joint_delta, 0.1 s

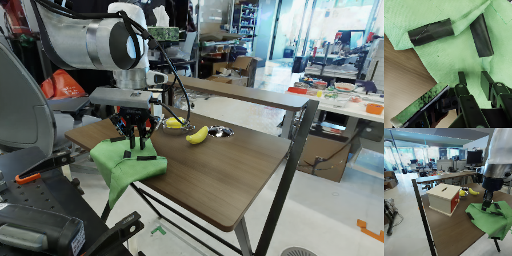R joints 0 38 13 -123 -25 159 -3, 529 147 23, 0 0 -100, -59 81 -1, 26. Camera 239 -348 323, 66 64 -40, 71 -71 3

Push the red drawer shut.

R507541503547496487486501
